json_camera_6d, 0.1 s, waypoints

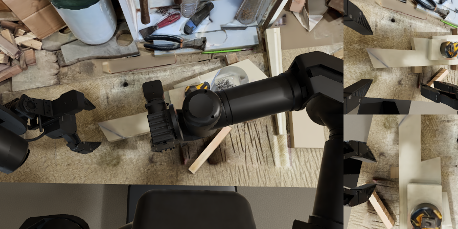R -2 96 740, 5 34 94, 97 -23 3, 59. L -227 38 744, 41 15 90, 23 94 -25, 108. Camera 854, -4 -25 -97
{"right": {"position": [-0.002, 0.096, 0.740], "rotation": [-0.228, -0.912, 0.342, 0.972, -0.232, 0.028], "gripper": 0.059}, "left": {"position": [-0.227, 0.038, 0.744], "rotation": [0.884, -0.309, -0.351, 0.228, 0.940, -0.255], "gripper": 0.108}}

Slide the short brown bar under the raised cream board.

{"done": true}
